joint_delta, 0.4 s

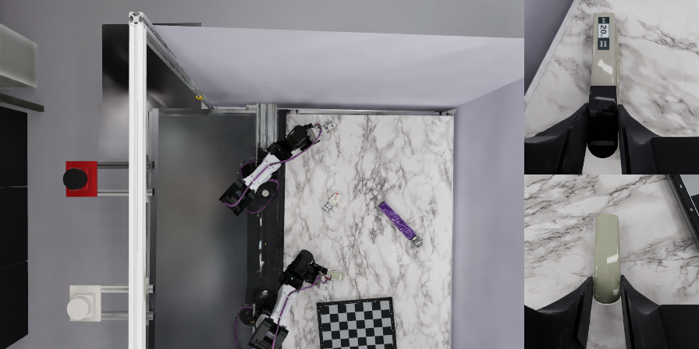R joints 60 89 37 -9 57 56, 251 -114 56, 85 -18 -49, -20 -98 2, 28. L joints 47 49 13 -4 16 12, 191 458 53, 70 36 -62, 45 -89 0, 28. Camera 52 286 1995, -3 0 -100, 100 1 -3

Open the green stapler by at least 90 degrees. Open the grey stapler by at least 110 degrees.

R448467600337393495489 L406582674308408451487
